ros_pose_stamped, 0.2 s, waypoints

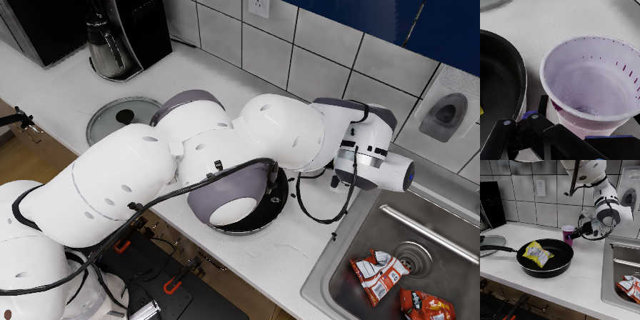R 637 -161 74, 15 85 -50, 98 -19 -2, 82. Camera 38 -383 887, 47 33 -82, 58 -82 0
pose: {position: {x: 0.6369, y: -0.1606, z: 0.0741}, orientation: {x: -0.670, y: -0.549, z: -0.380, w: 0.323}}
gripper: {position: 0.0824}

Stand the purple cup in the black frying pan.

pose: {position: {x: 0.6415, y: -0.1600, z: 0.0748}, orientation: {x: -0.669, y: -0.550, z: -0.388, w: 0.317}}
gripper: {position: 0.0826}
